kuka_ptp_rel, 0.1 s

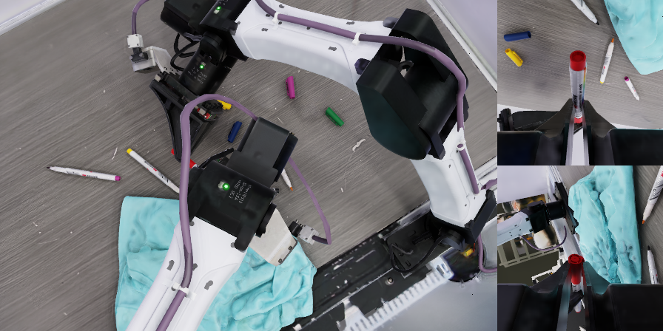R joints 23 130 102 -52 -65 11, 326 11 129, -30 86 -40, 14 -38 -91, 13. L joints -59 111 95 -67 -11 102, 262 -4 133, 21 0 -98, -33 94 -7, 9. Camera 146 0 759, 16 -10 -98, -53 -85 0

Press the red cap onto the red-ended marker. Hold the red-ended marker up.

R: PTP_REL {A1 -0.01, A2 -0.05, A3 -0.07, A4 0.00, A5 0.00, A6 -0.03}
R: GRIP(0.0)
L: PTP_REL {A1 0.05, A2 0.06, A3 -0.02, A4 0.09, A5 0.01, A6 0.03}
L: GRIP(0.0)
